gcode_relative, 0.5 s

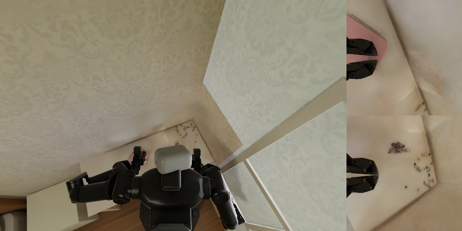R 289 -179 81, 61 4 -79, 6 -100 0, 0. L 313 226 85, 67 -5 -74, -8 -100 0, 8. Camera -84 9 1430, 48 -2 -88, 0 -100 2

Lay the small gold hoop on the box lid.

T2 G91 G1 X-22.3 Y26.7 Z-9.7 A-0.3 B-0.3 C0.1 S2.2
